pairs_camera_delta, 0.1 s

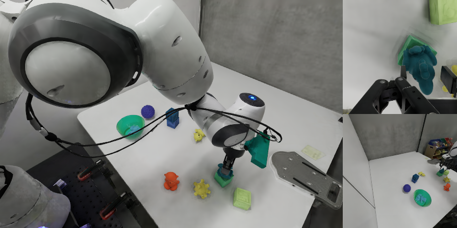R 223 214 688, 1 75 66, -49 58 -65, 54. Camera 737, -2 -73 -68

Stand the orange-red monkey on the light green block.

position x=-15 y=-32 z=-29 rotation rx=-0.3 ry=-0.6 rz=+0.2 grip=+1
